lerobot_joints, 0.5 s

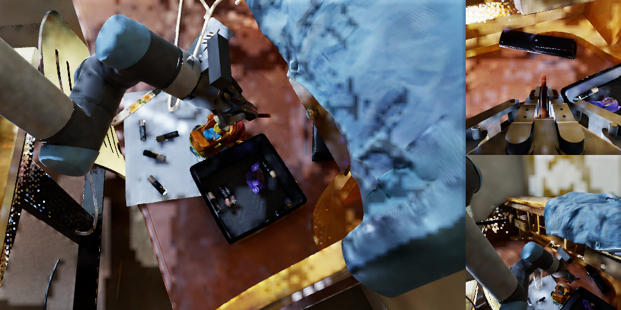R joints -197 -58 126 -201 -78 -13, 638 -3 96, 69 0 -72, 0 -100 0, 7. Camera 574 -409 704, 4 46 -89, 100 -8 0
{"j1.pos": -197.1, "j2.pos": -57.9, "j3.pos": 125.8, "j4.pos": -200.6, "j5.pos": -78.1, "j6.pos": -12.6, "grip.pos": 8}

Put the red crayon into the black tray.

{"j1.pos": -213.8, "j2.pos": -56.7, "j3.pos": 126.0, "j4.pos": -196.4, "j5.pos": -68.0, "j6.pos": -26.4, "grip.pos": 0}
